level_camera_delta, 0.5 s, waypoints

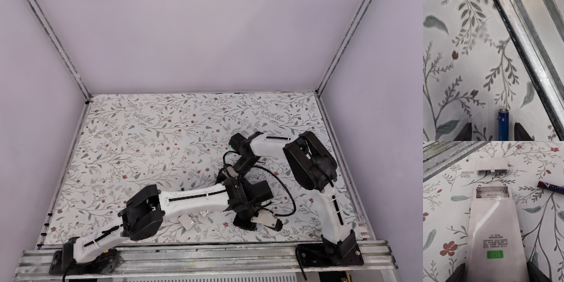R 47 869 352, -62 56 -55, -67 -1 75, 54. L 153 865 228, 37 91 -16, -42 2 -91, 38. Camera 889, 1 83 55, 100 -1 0

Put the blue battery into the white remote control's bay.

R500500500500500500459 L503506490498501500499
